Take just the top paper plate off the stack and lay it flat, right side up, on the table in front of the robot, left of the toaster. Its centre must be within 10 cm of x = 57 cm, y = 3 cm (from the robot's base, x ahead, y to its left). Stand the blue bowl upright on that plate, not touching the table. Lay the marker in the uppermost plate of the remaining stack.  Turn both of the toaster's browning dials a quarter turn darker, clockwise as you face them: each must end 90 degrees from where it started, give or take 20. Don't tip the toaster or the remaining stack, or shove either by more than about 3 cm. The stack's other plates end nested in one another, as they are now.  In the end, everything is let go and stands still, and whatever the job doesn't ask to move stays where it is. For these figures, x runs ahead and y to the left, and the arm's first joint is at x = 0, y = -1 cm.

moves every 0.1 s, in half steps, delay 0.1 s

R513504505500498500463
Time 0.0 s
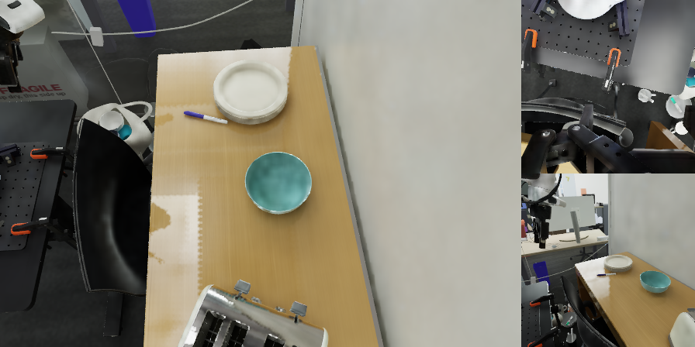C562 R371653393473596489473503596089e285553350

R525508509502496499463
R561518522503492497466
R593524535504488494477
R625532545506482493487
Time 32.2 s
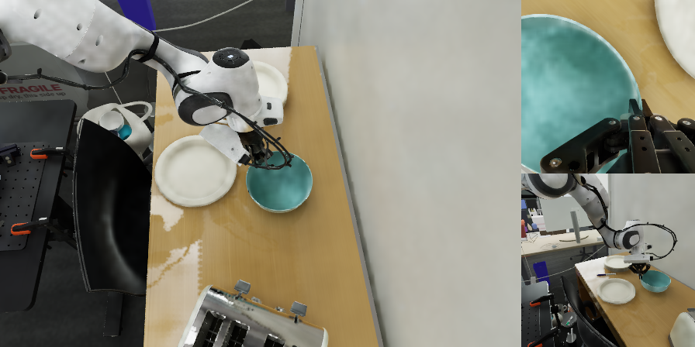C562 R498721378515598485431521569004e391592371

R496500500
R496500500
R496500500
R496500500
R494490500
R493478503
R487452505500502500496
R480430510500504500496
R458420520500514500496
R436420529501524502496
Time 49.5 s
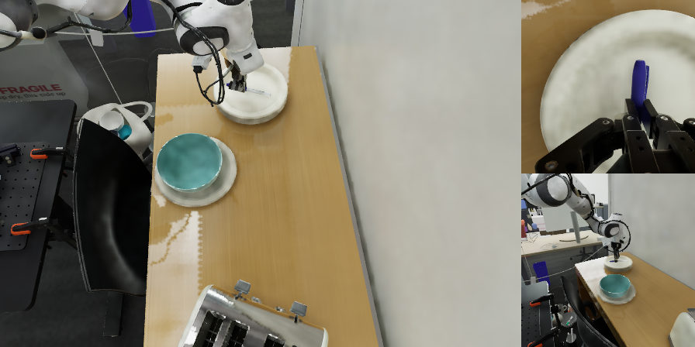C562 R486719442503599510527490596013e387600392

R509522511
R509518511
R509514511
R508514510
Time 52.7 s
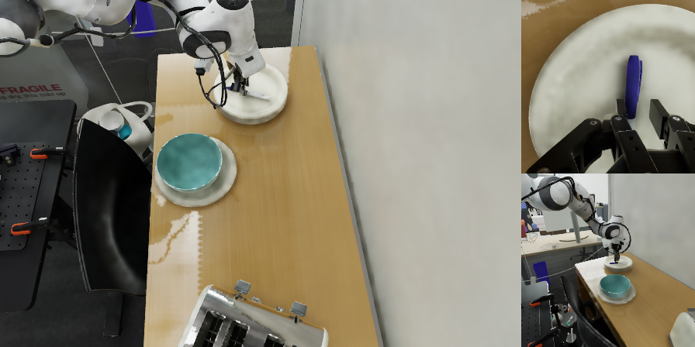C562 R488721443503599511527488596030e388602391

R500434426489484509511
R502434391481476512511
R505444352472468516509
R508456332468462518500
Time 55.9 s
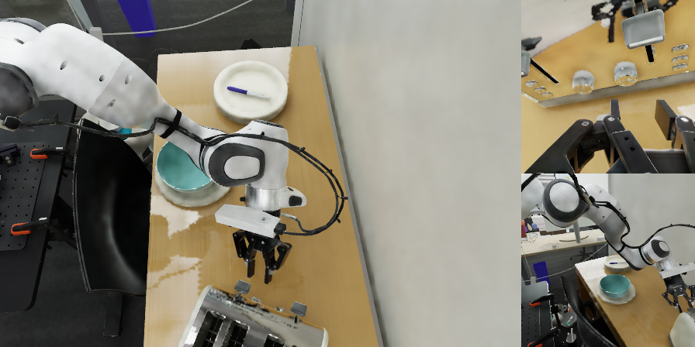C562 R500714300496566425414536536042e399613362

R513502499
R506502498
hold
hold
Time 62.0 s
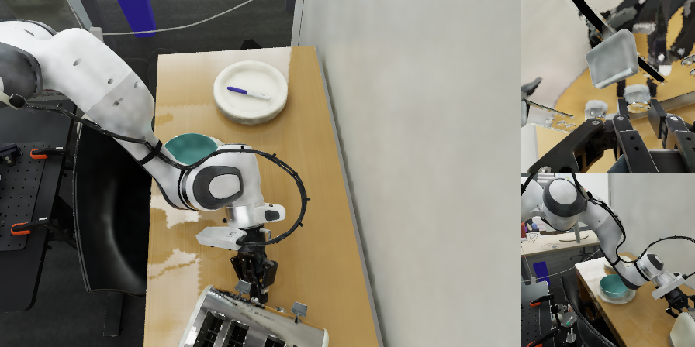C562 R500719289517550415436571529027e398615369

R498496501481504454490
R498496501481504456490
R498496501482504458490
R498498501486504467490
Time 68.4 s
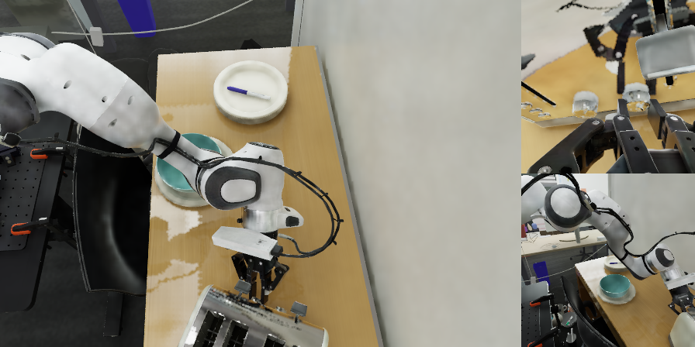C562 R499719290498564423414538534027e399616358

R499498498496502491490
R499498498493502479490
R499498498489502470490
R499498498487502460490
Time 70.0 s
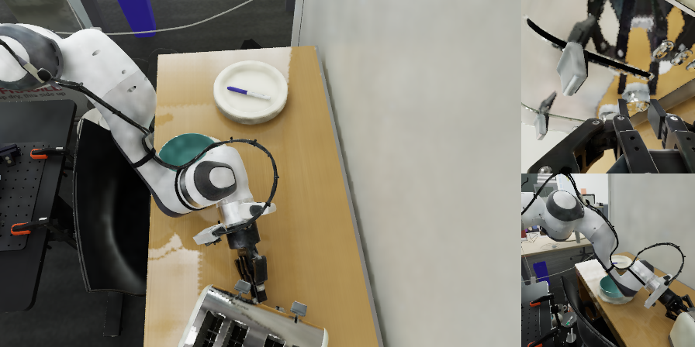C562 R500718289526531409462591520027e397624380

R497500499499496492490
hold
hold
hold
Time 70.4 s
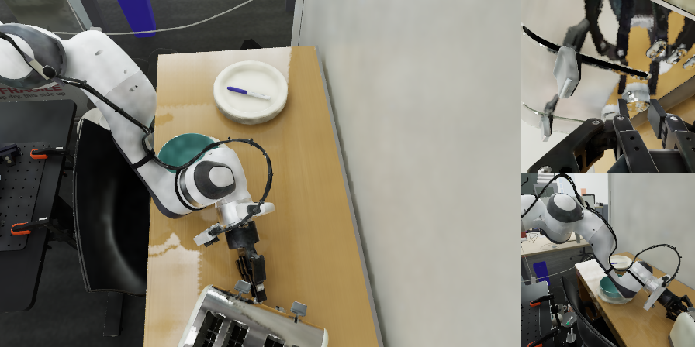C562 R500718289528528408467593518027e396626382

hold
hold
hold
hold
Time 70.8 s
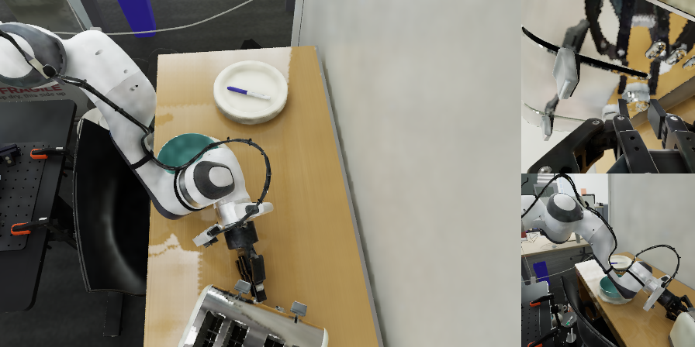C562 R500718289529527408467593517027e396626382

hold
hold
hold
hold
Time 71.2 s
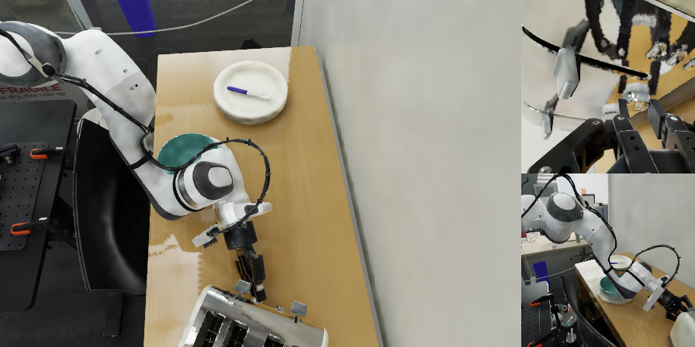C562 R500718289530528409467593517027e396626382

hold
hold
R497500497503502501515
R497500497503502501515
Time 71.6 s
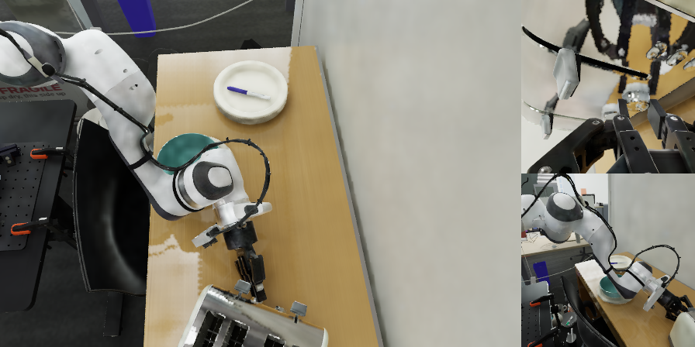C562 R500718289530528409466593517027e396626382

R497500497503502501515
R500502500503502501508
R502510504
R500514506
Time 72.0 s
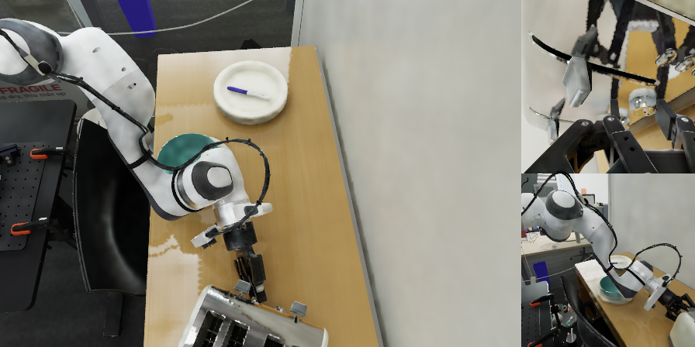C562 R499716288529528409467593518042e396624382

R500516506
R502512506
R503508501
R504504498
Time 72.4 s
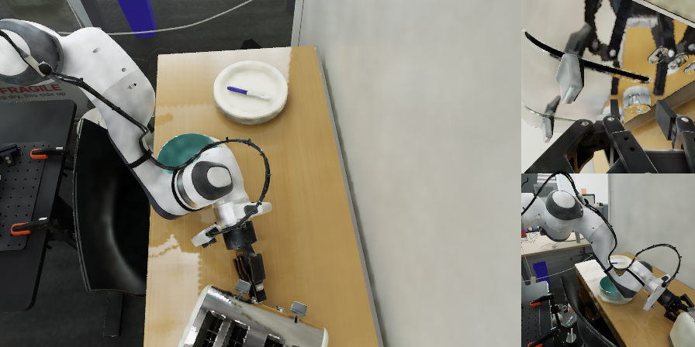C562 R499718289529529409466592519042e396624382

R504502498
R504500505
R508496514
R515492535501500502500
R522486552502500506500
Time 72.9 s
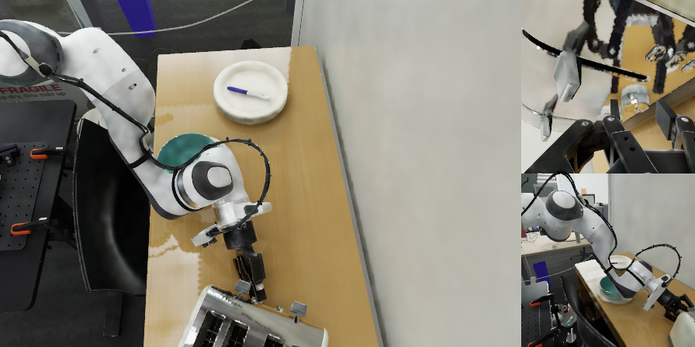C562 R500718290529530409466592519042e396624382

R534484561508498520500
R547482565516496532500
R555486544525494550500
R562488518532492560500
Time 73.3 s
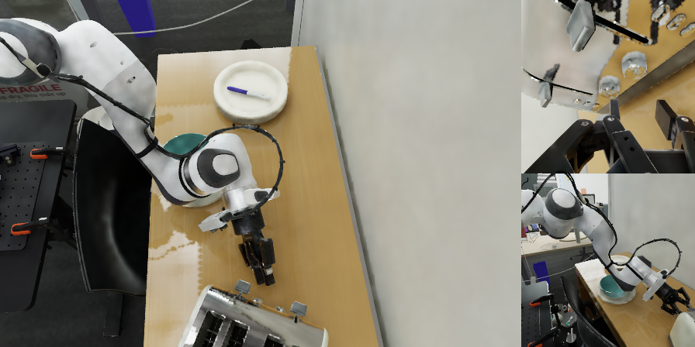C562 R505718300528537411455587522042e396622380

R555492477533490564500
R547498448533490564500
R530508433526490552500
R516522435521492541500
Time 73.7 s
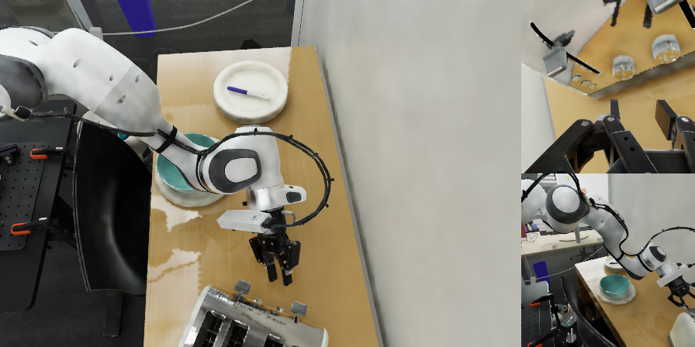C562 R512714297517558420429563531042e399618364

R505534450513494525500
R498544468504498516500
R495548483499498509500
R494546490
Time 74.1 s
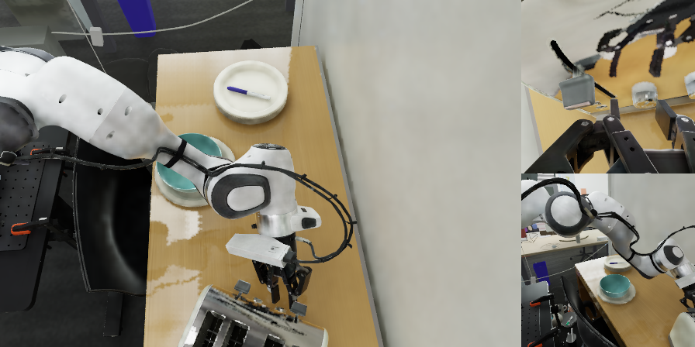C562 R513714286511566426421551534042e400620352

R494540496
R497532497
R498528501
R500526504
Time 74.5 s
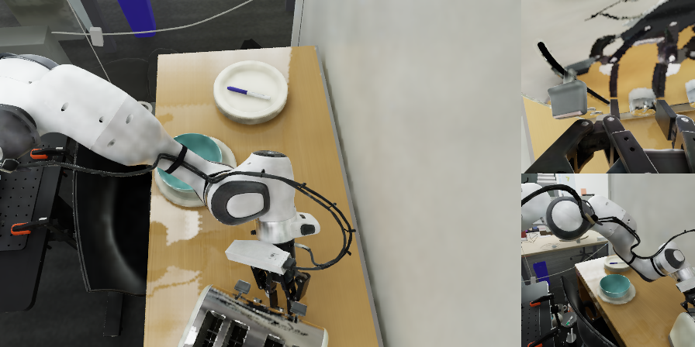C562 R513716284510566426420550534042e400622351

R499526507
R499526507
R499524507
R500516504
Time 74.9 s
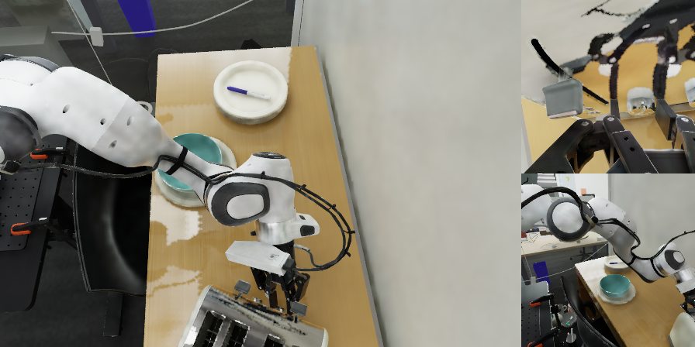C562 R512718284510566426420549533042e400624351

R502506504
hold
R502492499
R499492498
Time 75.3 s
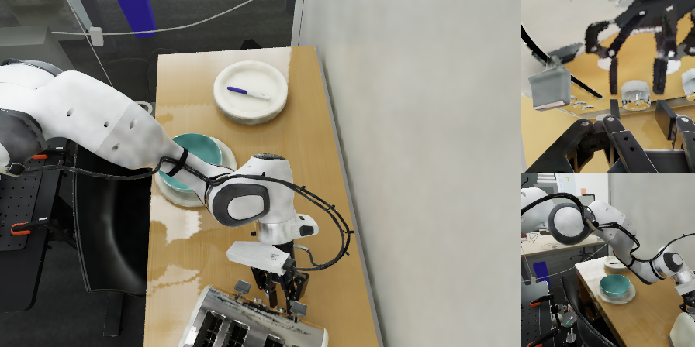C562 R513720285510566426419549533042e400626351

R497494499
R495498498
R496500500
R496500500
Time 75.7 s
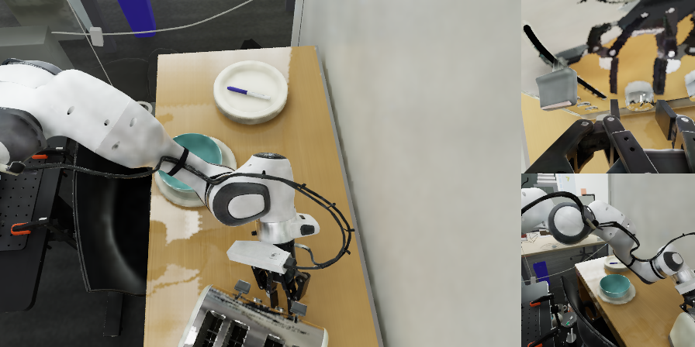C562 R513719284510565425420550532042e400626351

R496500500
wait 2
R496500502502502499460
R496500502502502499460
R496500502500502500461
R498500501500500500471
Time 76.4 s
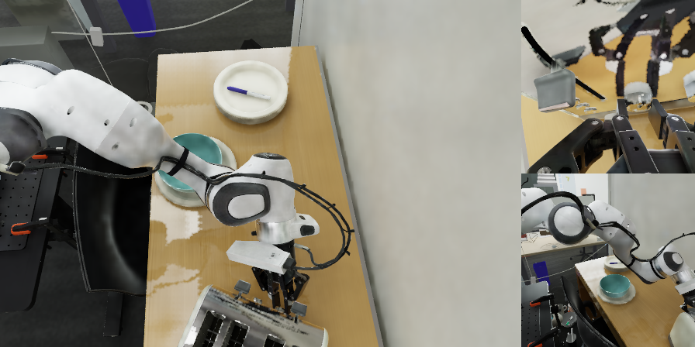C562 R513719284510566425420550533028e400626351

R498500501500500500473
R498500501500500500473
R498500501500500500473
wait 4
R498498501498500494490
R498498501496502491490
R500498500493502479490
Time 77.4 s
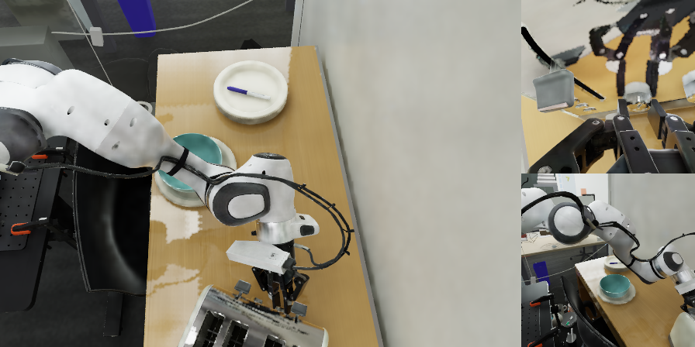C562 R513719284510565425420550533027e400626352

R500498500489502470490
R500498500488502462490
R500498500487500458490
R500498500486500456490
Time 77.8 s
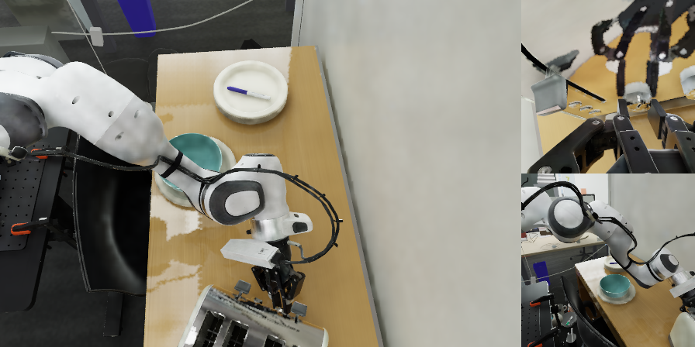C562 R513719284517558420429563531027e400624356

R500498500485500454490
R500498500485500454490
R500498500483502455490
R502498499483502455490
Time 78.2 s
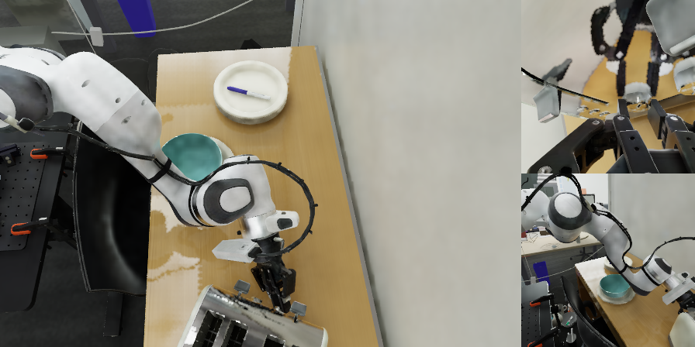C562 R513719284528547416445579526027e400624363

R504498498483502455490
R506498498483500455490
R506498498484500457490
R507498497485498465490
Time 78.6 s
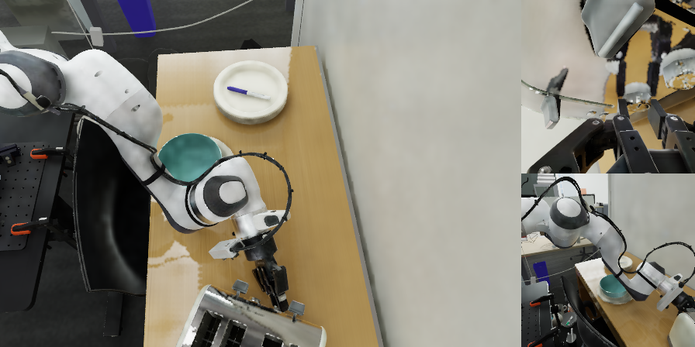C562 R512718284535533412465591520027e399630371

R507498497488498472490
R507500497493498483490e498520501
R507500497494498492490e501510493
R507500497496498495490
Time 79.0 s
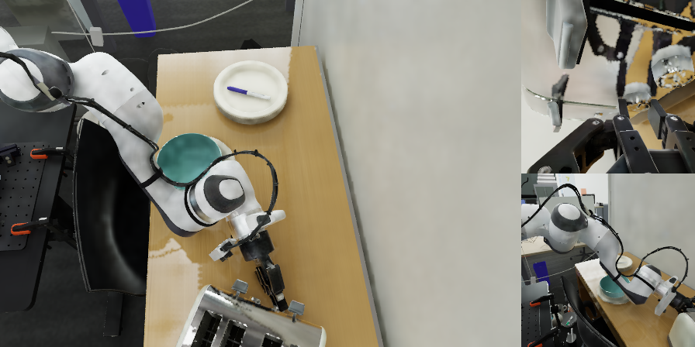C562 R512718284539524411477596516027e398634374

R507500497
R507500497497500499515
R507500497498500501515
R507500497496500502515
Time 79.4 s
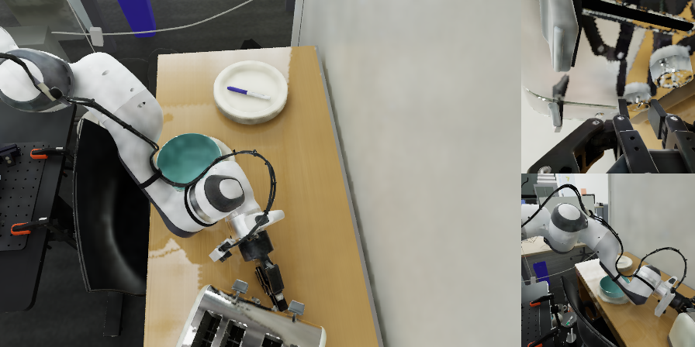C562 R512718284539522411479597515031e398634374

R510506502501498502508
R509512505
R505514507
R505512507
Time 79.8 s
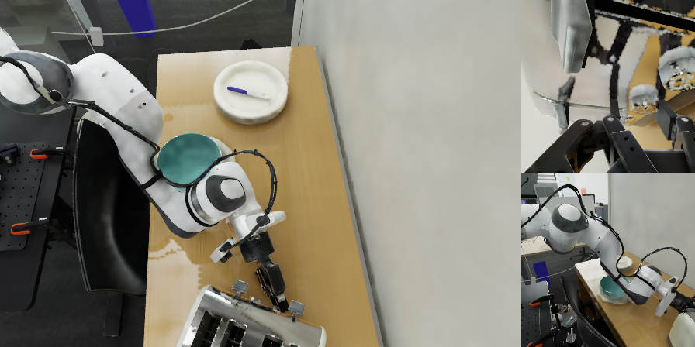C562 R513717283539521410479597514042e398635374

R502508506
R502506506
R502504504
R502502504
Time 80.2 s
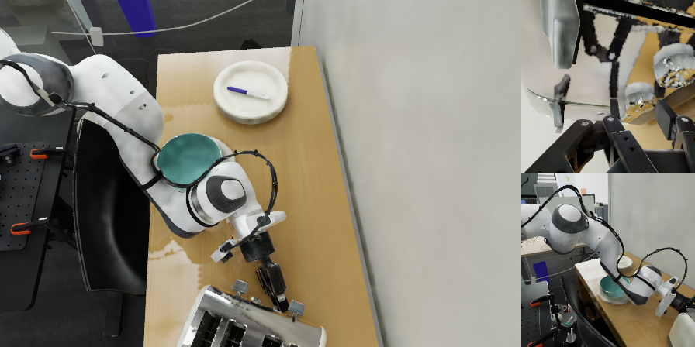C562 R513718284539522410479597515042e398635373

R502502504500498506500
R502502506505498511500
R503502507510498524500
R502502510517498534500
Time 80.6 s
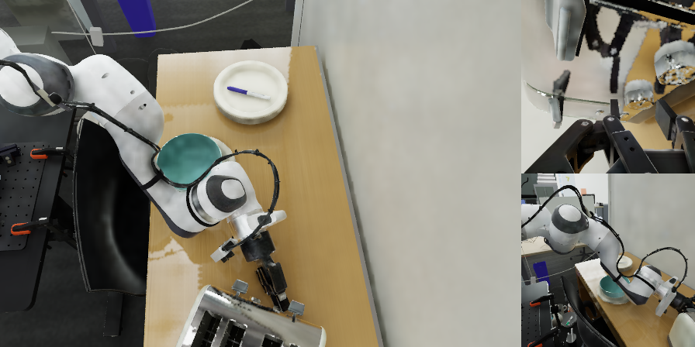C562 R513718284539523411475596514042e398634372

R501498508522500543500
R500494506525500548500
R498494505527500549500
R495498504526500552500
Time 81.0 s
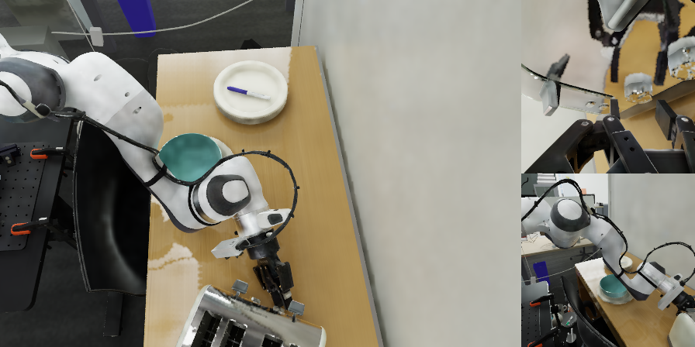C562 R514719286534537414455587519042e399629367

R490502502526500552500
R485506500524500553500
R481508497522500552500
R478510494519502551500
